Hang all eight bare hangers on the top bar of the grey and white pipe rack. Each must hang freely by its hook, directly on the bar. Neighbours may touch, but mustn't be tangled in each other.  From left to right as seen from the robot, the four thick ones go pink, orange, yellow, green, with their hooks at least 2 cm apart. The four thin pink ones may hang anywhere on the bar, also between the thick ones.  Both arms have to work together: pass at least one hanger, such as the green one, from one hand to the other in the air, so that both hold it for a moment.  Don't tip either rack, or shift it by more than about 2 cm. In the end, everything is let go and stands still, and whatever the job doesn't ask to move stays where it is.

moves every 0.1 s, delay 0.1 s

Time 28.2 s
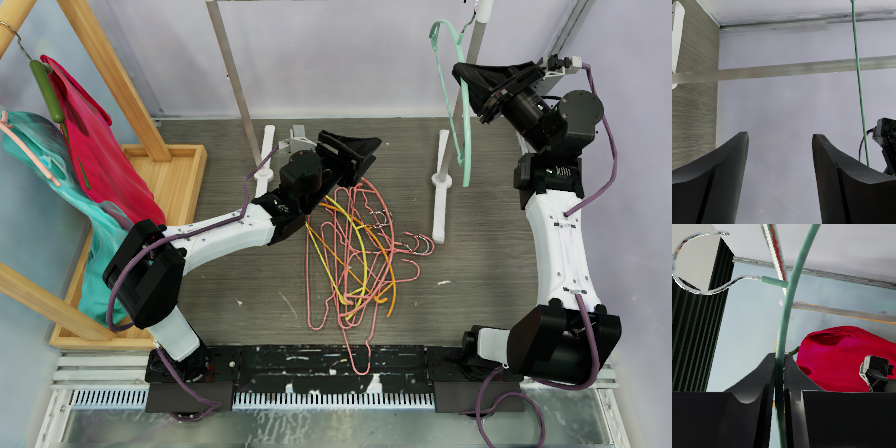C560 R549609388442478579493597521007 L517660389555507584514401499050

R504493511501503499494 L501484488501505493500
R504493511500503499494 L501484487501505493500
R504494511500504499494 L501484487501505493500
R504494509500504499494 L501484488501505493500
R504495508501504499494 L501484487501505493500
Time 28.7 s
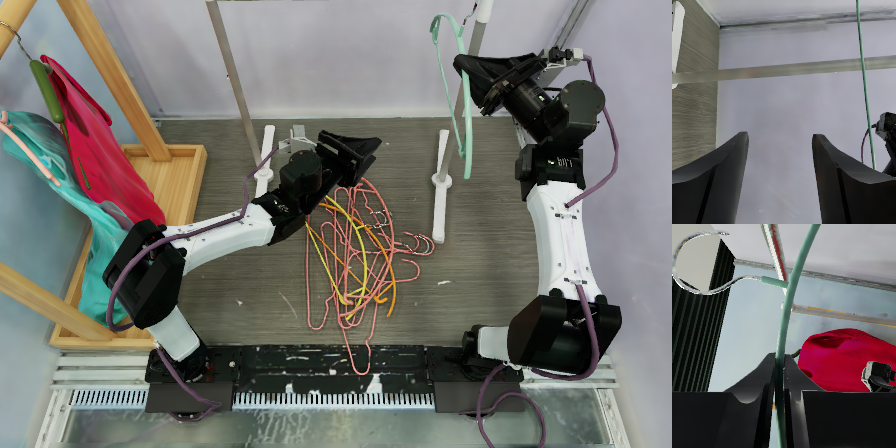C560 R549608391442478579493597521007 L517660389555507584514401499050

R504496507501504499494 L501484487501505493500
R504496507501504499494 L501484488501505493500
R504495506501504499494 L501484487501505493500
R505495506502504499494 L501484487501505493500
R505495505502504499494 L501484487501505493500
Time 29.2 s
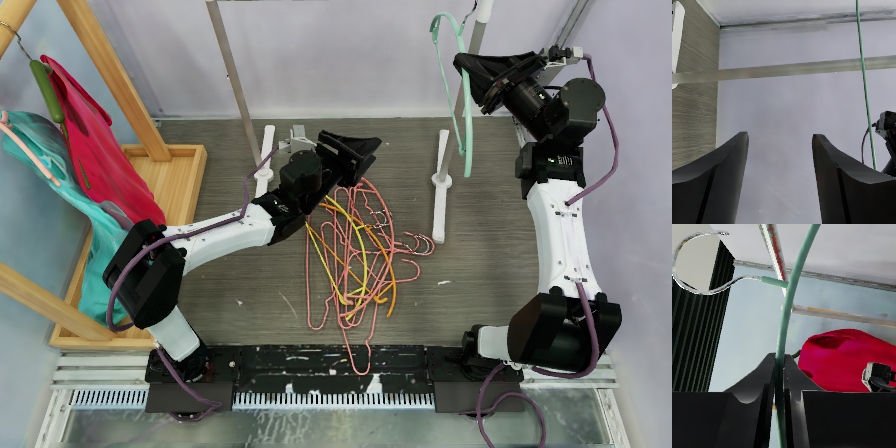C560 R549608391442479579493598521007 L517660389555507584514401499050

R504496506501504499494 L501484487501505493500
R504496505502504499494 L501484487501506493500
R504495505502504499494 L501484489501505493500
R504496505502504499494 L502486492501504494500
R504496505502504499494 L503492495500503495500
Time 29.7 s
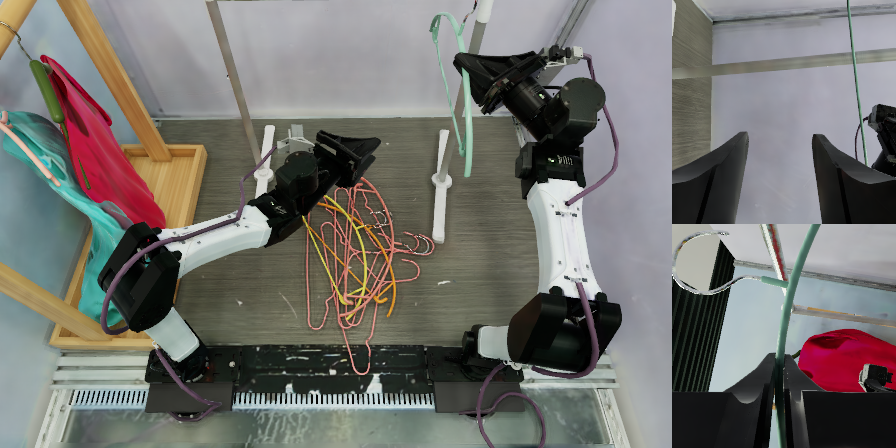C560 R549608391442479579493598521007 L517658387556504582512401497050

R504496505502504499494 L503496496499503496500
R505495505502504499494 L502496496499502496500
R504495505502504499494 L502497496499502497500
R504496505501504499494 L502497496499502497500
R504496505502504499494 L502497496499502497500
R504496505501504499494 L502497496499502497500
R504496505501504499494 L502497496499502497500
R504496505501504499494 L502497496499502497500
R504497505501504499494 L502497497499502497500
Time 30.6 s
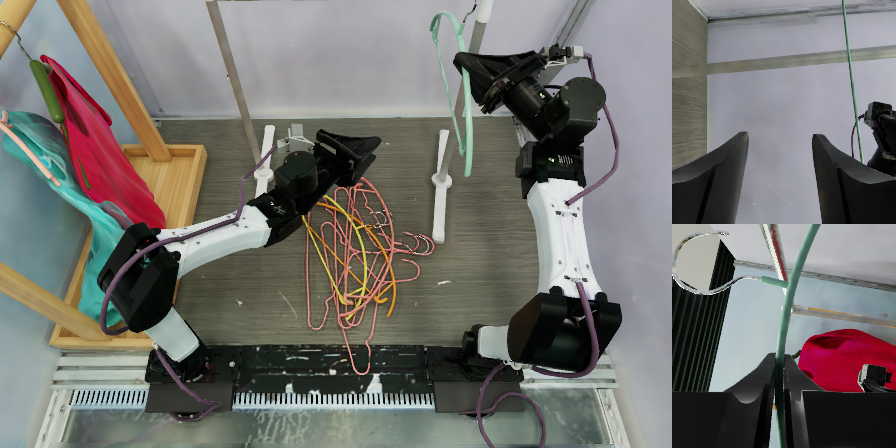C560 R549607391442479579493598521007 L517657387557503582511401496050

R504497505501504499494 L501497497499501497500
R504498505501503499494 L500497498
R503499504501503498494 L500497499
R503499504501503498494 L500497500
R502499503501503498494 L500497500
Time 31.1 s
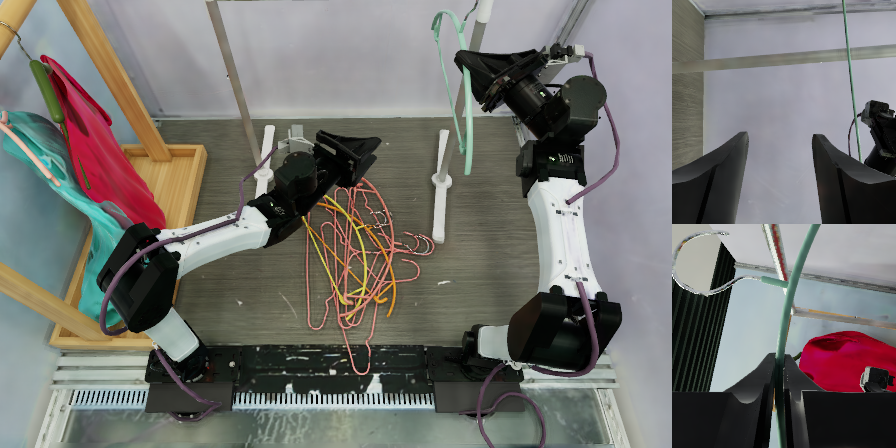C560 R550607392443479580492598521007 L517657386558503581509400497050

R502498503502503498494 L500498499
R502498503502503498494 L500498500
R503498509504503498494 L500498500
R504498515506503499494 L500498500
R505499520507502499494 L500498499
R505497522509502499494 L500498499
